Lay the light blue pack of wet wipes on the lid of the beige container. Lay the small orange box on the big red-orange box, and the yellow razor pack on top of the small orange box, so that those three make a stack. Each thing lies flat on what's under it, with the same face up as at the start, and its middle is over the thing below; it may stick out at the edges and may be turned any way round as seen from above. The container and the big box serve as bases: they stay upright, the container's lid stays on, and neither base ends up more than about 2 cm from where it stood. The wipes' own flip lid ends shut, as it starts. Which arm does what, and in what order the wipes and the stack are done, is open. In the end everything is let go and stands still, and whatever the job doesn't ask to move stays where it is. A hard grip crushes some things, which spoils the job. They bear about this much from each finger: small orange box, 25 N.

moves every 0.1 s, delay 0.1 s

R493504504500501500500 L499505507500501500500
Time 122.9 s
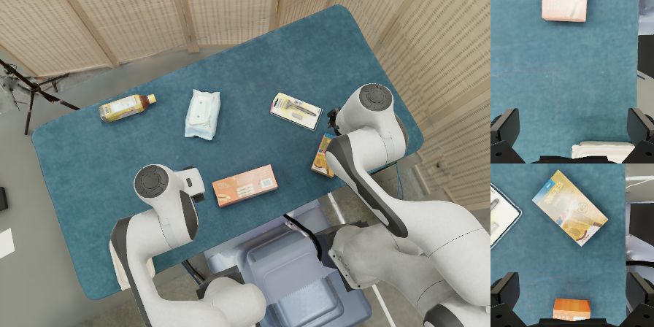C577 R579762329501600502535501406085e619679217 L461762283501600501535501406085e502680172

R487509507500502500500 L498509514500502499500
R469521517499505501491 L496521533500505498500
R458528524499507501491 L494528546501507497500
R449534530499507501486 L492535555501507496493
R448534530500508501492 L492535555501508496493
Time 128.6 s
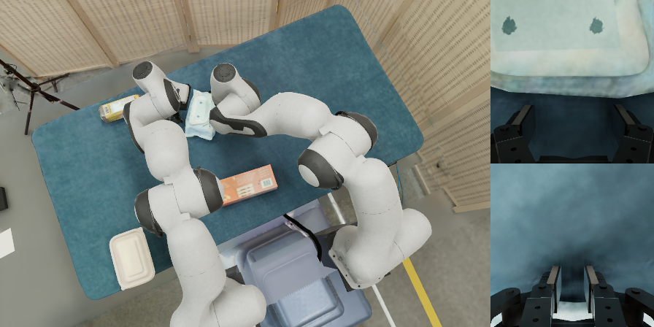C577 R489834380494600501484500401021e565712307 L450835379522597496483500401061e468721278

R487500502 L512501500
R488501502 L513501498
R486500502 L513500498
R488499501 L512499499
R490498501 L511498499
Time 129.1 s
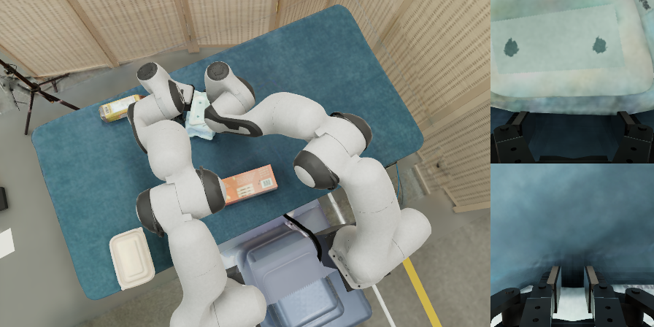C577 R486834380496600500484499401021e563714307 L453835379521598497484500401061e469720278

R491492500 L510493500
R491486500 L510488500
R491480499 L510484500
R492478498 L510484499
R492484498 L510489499
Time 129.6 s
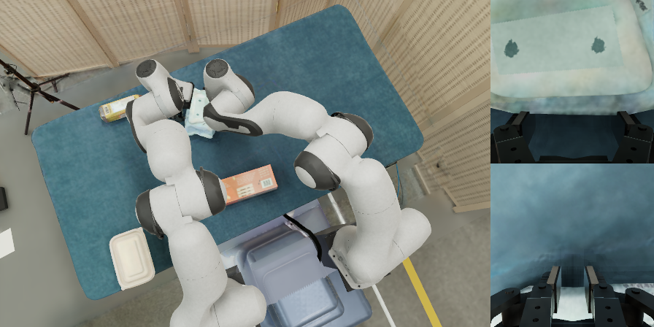C577 R486829381497600500484500401021e563713306 L453829379521598497484501401061e470717277

R491488498 L510493499
R491493498 L510497499
R491494498 L510499499
R491495498 L510500499
R491496498 L510500499
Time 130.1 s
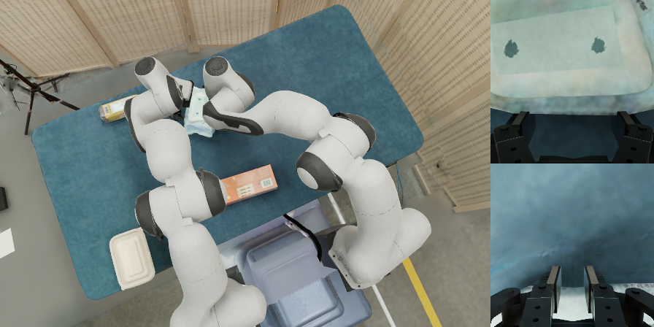C577 R486827381497600500484500401021e564710305 L453827379521598497484500401061e470714275

R491495498 L510500499
R491495499 L510500499
R491495499 L510500499
R491495499 L510500499
R489492494 L508496495
R487488490 L506493490
R482478479500499502500 L500483478499498499500
R479471471500497502500 L497477469499497498500
R475469462500496502500 L494475459500496498500
R475472459500496502500 L493477456500496498500
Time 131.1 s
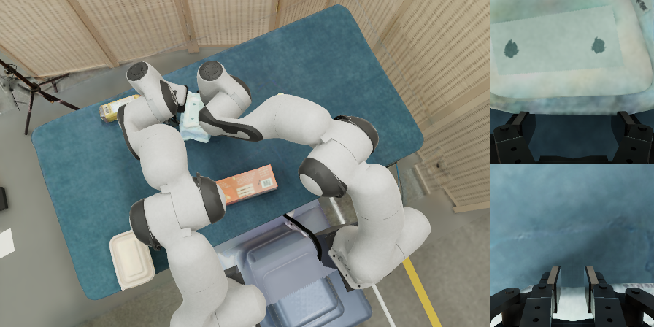C577 R480818370496600500488500401021e564705300 L447818367521598497488499401061e469704267

R473482456500496502500 L492486453500496499500
R473488455500496502500 L491492453500496498500
R472494455501496502500 L491498452501495498500
R472496455501496502500 L490500452501495499500
R472496454500496502500 L491500453500495499500
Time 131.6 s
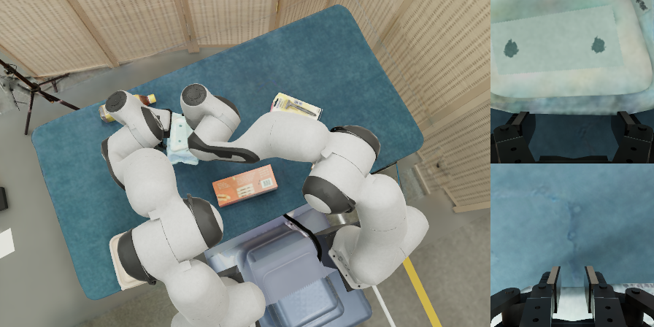C577 R469813347497600500496500400021e562698291 L436814341521598499496500400061e469689252

R472495455500496502500 L491499453500496499500
R471495455500495502500 L490500454501496498500
R471496454500495502500 L490500453501495498500
R472496454500496502500 L490500453500495498500
R472495454500496502500 L490499454500495499500
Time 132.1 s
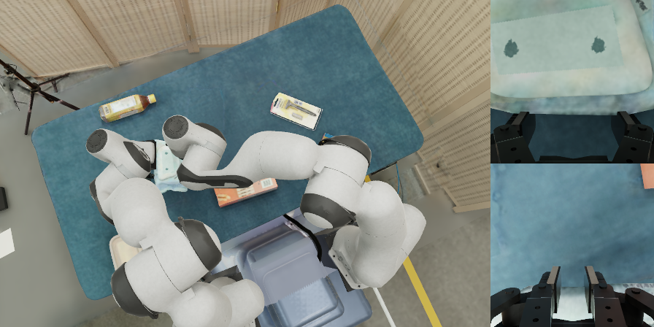C577 R458814324497600499505500400021e558697284 L426813315522598501505499400061e470681239

R472495454500496502500 L490499454500495499500
R471496453500496502500 L489500453501496499500
R470496453500495502500 L489500454501496499500
R470497453500495502500 L489500454500495499500
R471496454499496502500 L489499455500495499500
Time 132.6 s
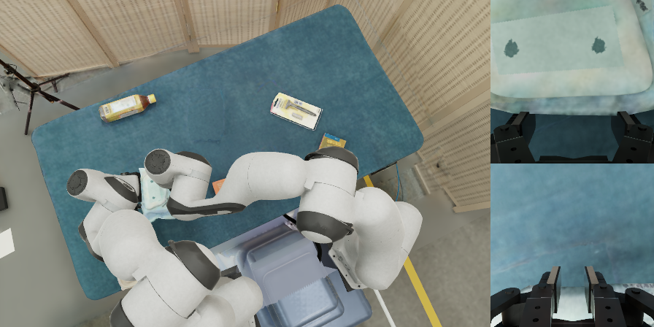C577 R448813302497600500513500401021e553698278 L416813291522598503513500401061e471677228

R471496454499496502500 L489499455500496499500
R470496453499496501500 L489500455500496499500
R470496452500496501500 L488500454500495499500
R470496452500495502500 L488500454500495499500
R470496452499495502500 L489500455501496499500
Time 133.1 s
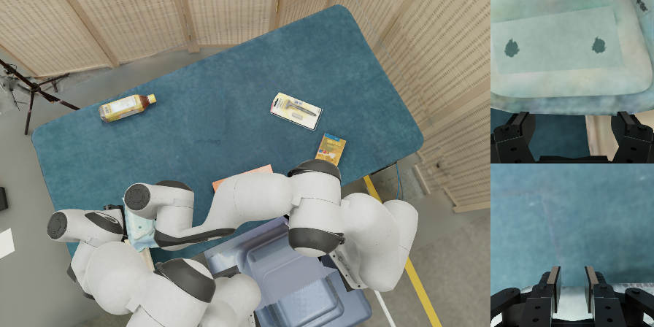C577 R435813277496600500523501403021e546703270 L405813263521598505523500403061e471674218

R472497453499496502500 L490501457500496498500
R471497454499496501500 L489501458500495498500
R475501460499496502500 L492506465500496498500
R477505467499497502500 L494511472501497498500
R483509478 L499515485
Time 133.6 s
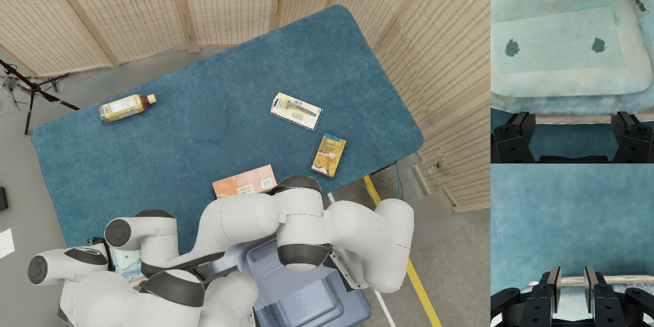C577 R425815258497600499530500405021e539709264 L397814242520598506530500405061e470674214

R486510485 L501516492
R490507492 L504513500
R491505495 L506512503
R492500497 L506507505
R492499497 L507504505
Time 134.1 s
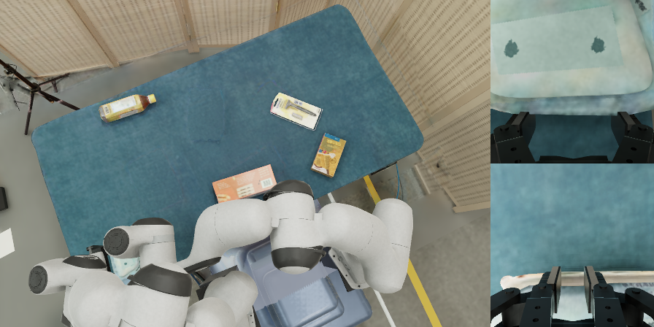C577 R423820253497600499530500405021e536714262 L395821237520598507530500405061e465676217

R492499497 L507501505
R492499496 L508501505
R493499496 L508501504
R493499496 L508501504
R493499496 L508501504
R493499496 L508502504
R498498498 L501501502
R504497500 L495500500
R511493503 L488496498
R517489505 L482491495
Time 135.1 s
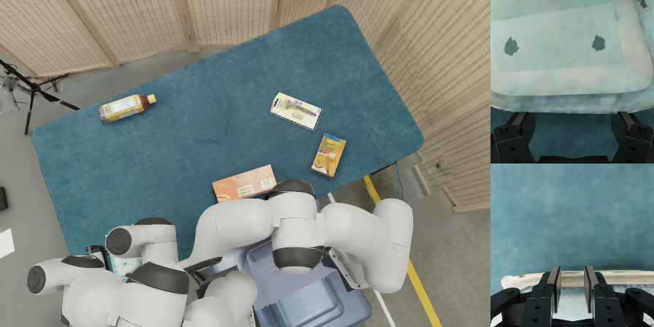C577 R425820254495600499530501405021e539710263 L393820237522597507530500405061e465676216

R518475507499499499500 L487476497500499500500
R516464508 L495464500
R527471525499496500500 L520469519500496500500
R540486540499493501500 L539484533500493500500
R548501551499493501505 L553500543499492500500
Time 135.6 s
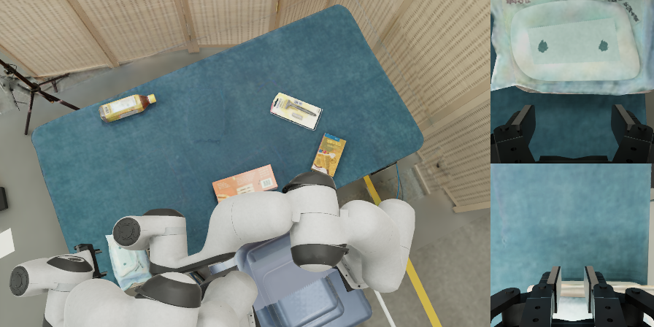C577 R437807265495600498536500407021e550698266 L397808243522597508535500406061e473674210

R545500550499493502505 L551500543499492501500
R544496545498492502506 L550497542500492501500
R546496545498492502500 L551498542500492501500
R548498545499492501505 L553499542501492500500
R548498542499492501500 L553498541501492500500
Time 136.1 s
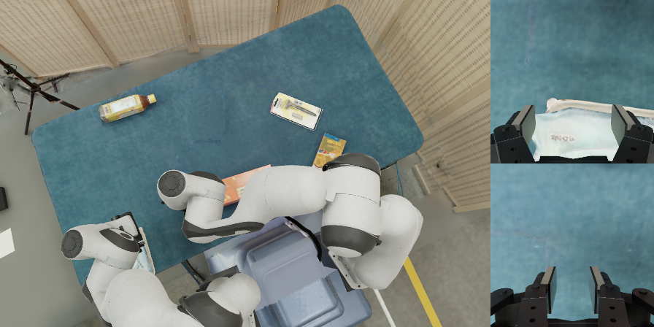C577 R459807289493600497547500412028e565686272 L422807263520598510547499411061e485671204

R550498538498492502505 L555498538501491500500
R551498538498492502500 L557499537500491501500
R553498534499492502505 L558500536500492501500
R553498530499492502500 L558499535500492500500
R555498527498492502505 L559499533501491500500
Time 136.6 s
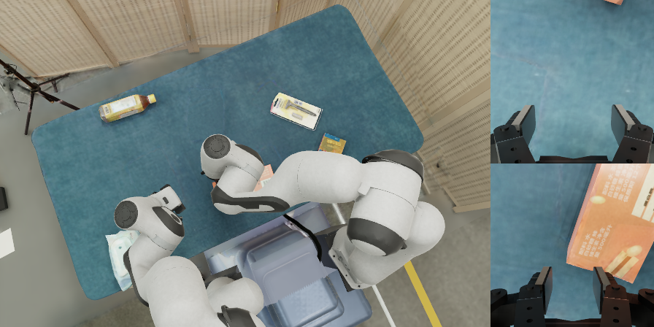C577 R486807310491599494559500420036e580679271 L452807282517598512559499419061e493671201

R557499527498492501500 L560499531501491500500
R556499527499492501505 L561500529500492500500
R557499525499492501500 L561500530500492500500
R557499524498492502500 L560501530500491500500
R558500525498492502500 L562502529500491500500
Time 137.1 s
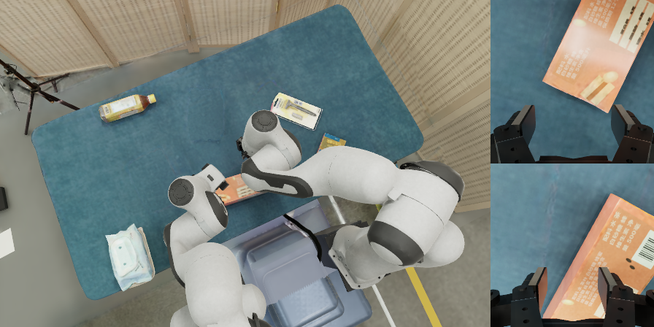C577 R520807326490599490571500430042e592674265 L487807299515598515571500430061e497672203

R557501525498492501505 L563503524500492500500
R557502523498492501505 L564504523501492499500
R556504522498492501507 L564506517500492500500
R556505522499492501500 L564507515500492500500
R555507521499492501505 L565508511500492500500
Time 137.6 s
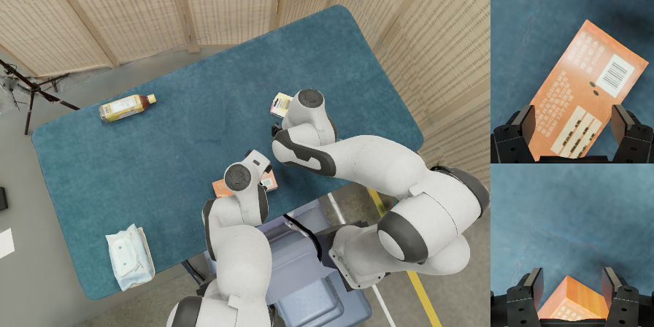C577 R548808337490599487580500440049e598673264 L518809308513598517579500439061e499672213

R554508520498493501500 L565510509500492500500
R554510519498493501500 L564512505500492500500
R553511520498492501500 L560510504500492500500
R528506511499495500500 L542508502500495500500
R529507512499496500505 L549510502500494500500e499511533
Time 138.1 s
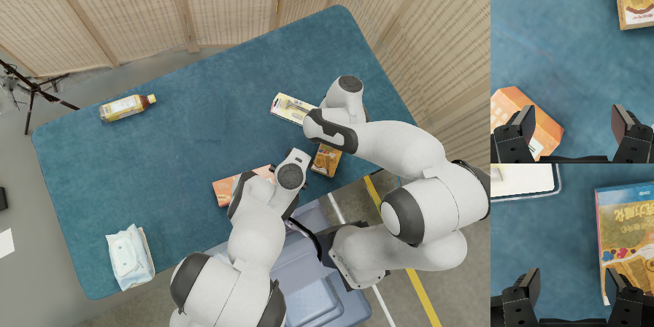C577 R576813347491598484587500450053e602674271 L549813310511598518586500449061e500675229

R538509514499494500505 L558512502500492501500
R553521521498494501505 L563521506500493501500
R548529522498494501500 L555528511500494501500
R522525516499495501500 L529526514500495500500
R512517511 L515519511
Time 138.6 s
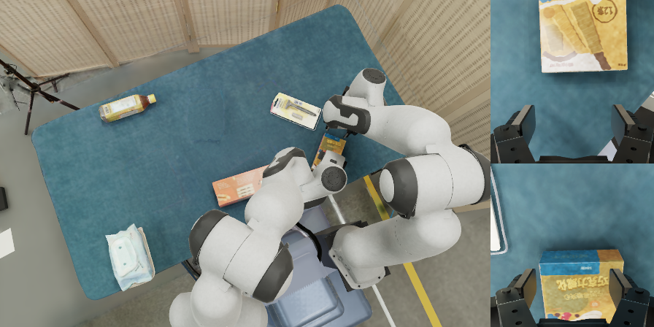C577 R597823355492598481591500459059e604677281 L577823311509598519591499458061e505684247

R504504505 L504506505
R501500502 L501501502
hold
hold
hold
hold
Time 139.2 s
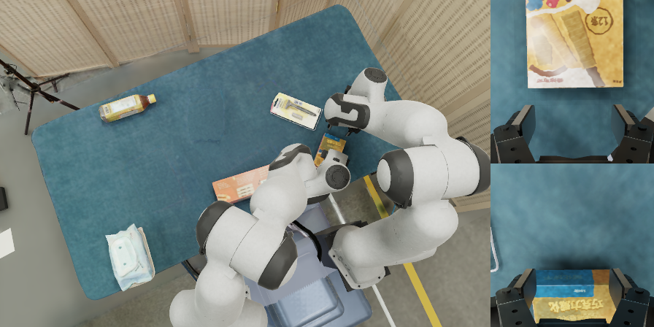C577 R599825357492598481591500460059e604679286 L579826313509598519592500460061e508688252

hold
hold
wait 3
R501503501 L501503501
R501506501500499500500 L502506502
R501506502 L502506501
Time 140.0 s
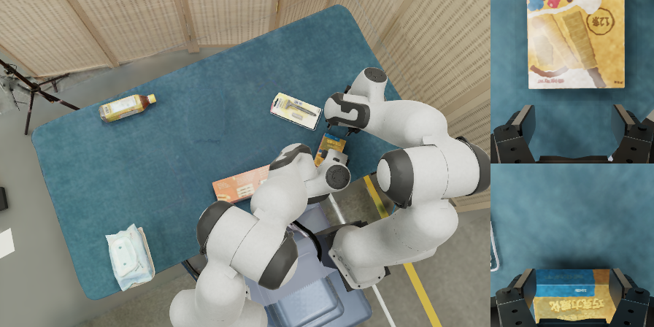C577 R599826357491598480592500460059e604680287 L580827313508598519592500460061e508688252

R501506502 L502505501
R501506502 L501505501500499500500
R501506501 L501506501
R500507501 L501507500
R500507501 L501506501
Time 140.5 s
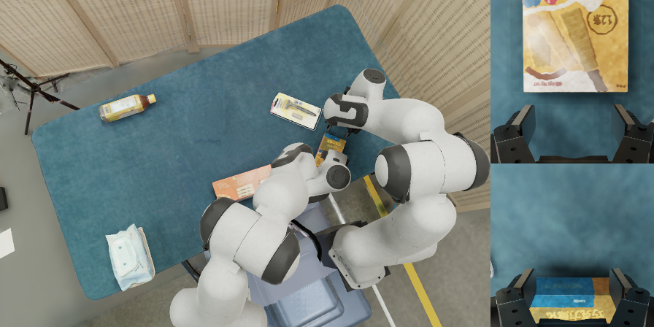C577 R599829357491598480592500461059e604681289 L580830313508598519592500461061e510690254

R500506501 L501505501
R501507501 L501506500
R500507501 L501507500
R500506501 L501506500
R500503501 L501503500
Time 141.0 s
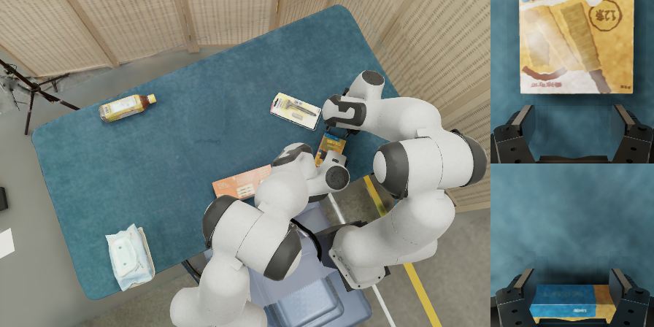C577 R599832357491598480592500461059e604682291 L580833313508598519592500461061e510691256

hold
hold
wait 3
R499503497 L501502503
R498506494 L502505506
R497505491 L504505509
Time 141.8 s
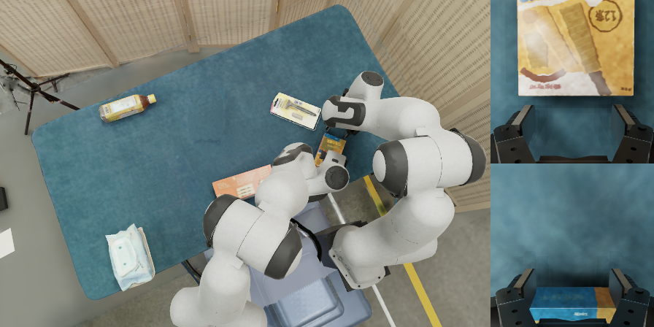C577 R599833356491598481592500461059e604682292 L580833314508598519592500461061e511692256

R496502492 L505504509
R497496496 L504497506
R497492495 L503492505
R497486494 L503484504
R498481494 L503478504
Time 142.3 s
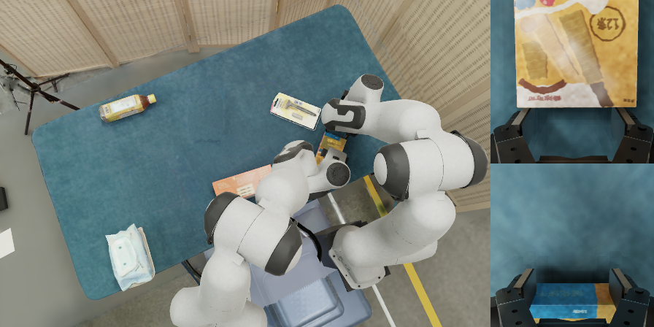C577 R598830356491598482592501461059e604681289 L581832316507598519592501461061e511692257

R498484493 L503480503
R498490493 L503486503
R497499493 L503494503
R497501494 L502497504
R497501495 L502497504
